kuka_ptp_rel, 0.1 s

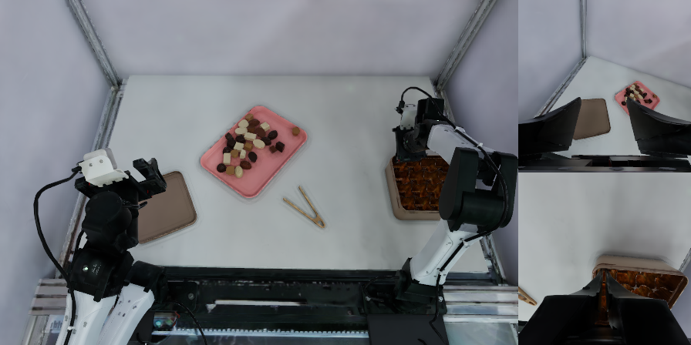R joints -9 104 67 -26 -8 -12, 395 -356 62, 47 6 -88, 10 -99 -1, 0. L joints -15 17 36 -24 -27 -13, 213 324 297, 97 22 -7, 23 -95 21, 90. Camera -178 35 946, 51 2 -86, 2 -100 -1

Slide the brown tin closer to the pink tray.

R: PTP_REL {A1 0.73, A2 2.35, A3 2.72, A4 0.49, A5 0.16, A6 0.67}
